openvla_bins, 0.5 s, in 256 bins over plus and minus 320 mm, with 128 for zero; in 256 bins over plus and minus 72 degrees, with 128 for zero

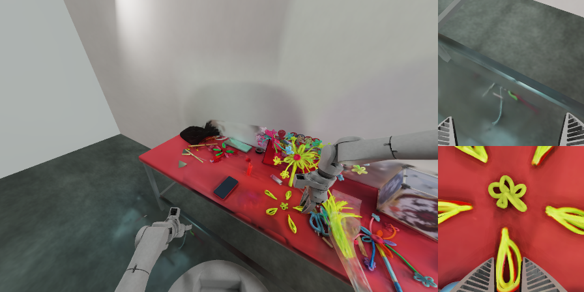R 424 312 672, -2 84 55, 26 -53 81, 28. L -230 474 793, -4 44 90, 100 5 2, 119. Base. Camera 646, 3 -83 -55

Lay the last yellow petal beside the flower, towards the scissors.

128 131 130 128 128 128 88 128 128 128 128 128 128 253 128 128 128
